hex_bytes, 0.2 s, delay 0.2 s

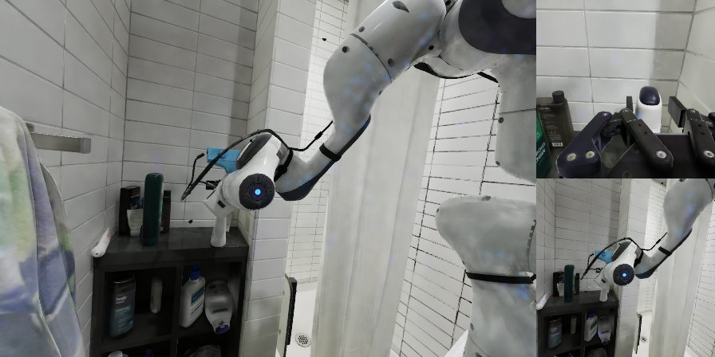R -142 86 681, -38 9 92, 93 -1 38, 50. Camera 583, 1 7 100, 99 -10 0

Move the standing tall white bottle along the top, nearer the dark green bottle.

7FD8058038008008006EF
